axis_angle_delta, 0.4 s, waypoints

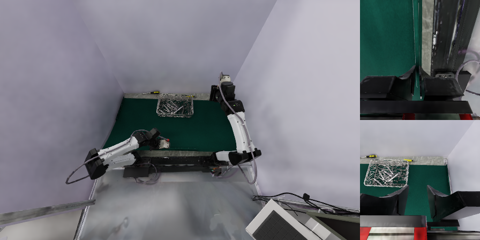R 362 -258 392, 90 -2 -43, -1 -100 1, 50. L 96 148 84, 0 -44 -90, -100 4 -1, 9. Camera -173 5 965, 51 -3 -86, -2 -100 3

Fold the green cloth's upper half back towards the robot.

right gripper: 5.0
left position: -0.8 0.5 -1.8; rotation: 0.84 0.54 0.00 1.8; gripper: 0.0
